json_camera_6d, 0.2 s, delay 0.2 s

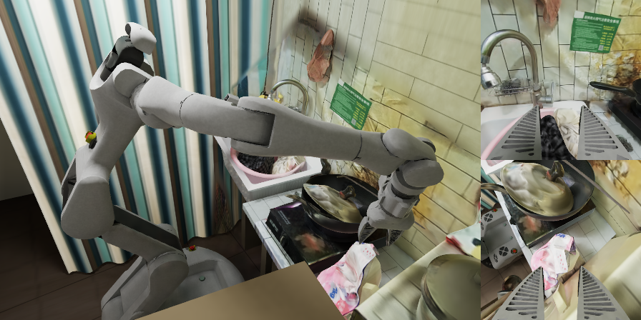R 369 220 947, 3 65 76, 99 7 -10, 65. L 99 -161 1545, 92 17 36, 21 56 -80, 73. Base. Camera 1021, 0 -83 -56
{"right": {"position": [0.369, 0.220, 0.947], "rotation": [0.119, -0.756, 0.644, 0.992, 0.071, -0.100], "gripper": 0.065}, "left": {"position": [0.099, -0.161, 1.545], "rotation": [0.338, -0.810, -0.479, 0.207, 0.560, -0.802], "gripper": 0.073}, "base": [0.000, 0.000, 0.000]}

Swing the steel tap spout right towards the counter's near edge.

{"right": {"position": [0.370, 0.220, 0.947], "rotation": [0.118, -0.757, 0.643, 0.993, 0.070, -0.100], "gripper": 0.066}, "left": {"position": [0.065, -0.225, 1.597], "rotation": [0.290, -0.813, -0.506, 0.173, 0.564, -0.807], "gripper": 0.074}, "base": [0.000, 0.000, 0.000]}
